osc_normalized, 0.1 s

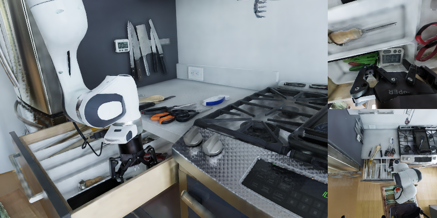R 397 6 -133, -2 -8 -100, 95 -31 0, 87. Camera 48 -498 321, 66 67 -33, 69 -72 -7

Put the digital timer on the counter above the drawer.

[-0.002, -0.001, -0.003, 0.000, 0.000, 0.000, -1.00]
